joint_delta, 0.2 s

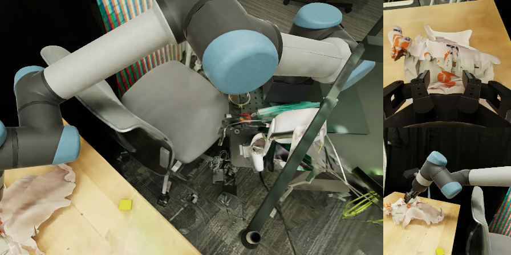R joints -153 -27 44 -140 -80 -15, 783 601 106, 40 41 -82, 71 -71 0, 52. Camera 320 628 689, 3 -46 -89, -100 -7 1

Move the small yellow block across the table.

R500499499499501499501
